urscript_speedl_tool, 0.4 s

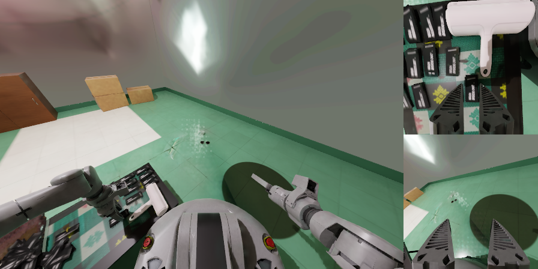R 307 510 302, 2 62 78, 86 39 -33, 119. L -438 702 239, -2 100 1, 62 2 -78, 47. Base. Camera 733, 0 59 81, 100 0 0

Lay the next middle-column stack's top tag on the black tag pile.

speedl(in_tool([0.000, 0.000, 0.000, 0.00, 0.00, 0.00]), a=5) # right
rq_move(3) # right
speedl(in_tool([0.033, -0.029, -0.045, 0.01, -0.01, 0.02]), a=5) # left
rq_move(153) # left
set_base([0.000, 0.000, 0.000])
